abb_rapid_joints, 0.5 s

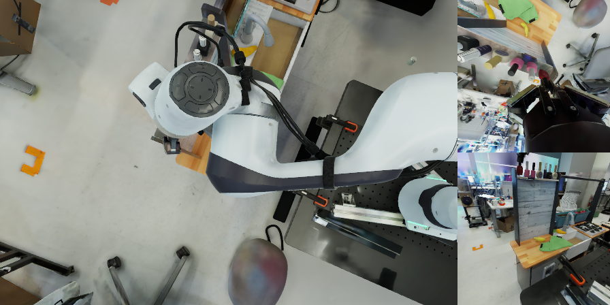R joints -23 31 41 -84 -19 124 -7, 746 133 546, 26 13 -96, -46 89 -1, 14. Camera 584 162 1259, 2 -5 -100, -91 -42 0
MoveAbsJ [-23.1,30.9,41.1,-83.8,-18.8,124.4,-7.4], vmax, fine, tool0;
g_MoveTo 14.0;

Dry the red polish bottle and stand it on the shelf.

MoveAbsJ [-22.7,30.5,41.0,-83.6,-19.0,123.8,-7.1], vmax, fine, tool0;
g_MoveTo 0.3;
